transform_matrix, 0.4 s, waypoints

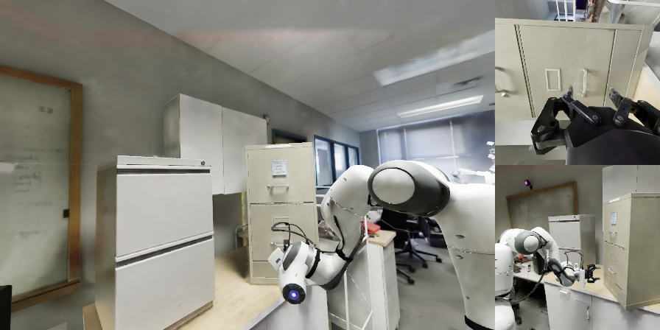R 651 -209 218, 68 -73 -4, -4 3 -100, 88. Camera 50 514 591, 77 -64 7, -64 -77 -4
matrix: -0.733 -0.036 0.679 0.651 -0.680 0.027 -0.733 -0.209 0.008 -0.999 -0.044 0.218; gripper: 0.088

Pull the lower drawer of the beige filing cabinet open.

matrix: -0.703 -0.008 0.711 0.718 -0.711 -0.001 -0.703 -0.271 0.006 -1.000 -0.005 0.220
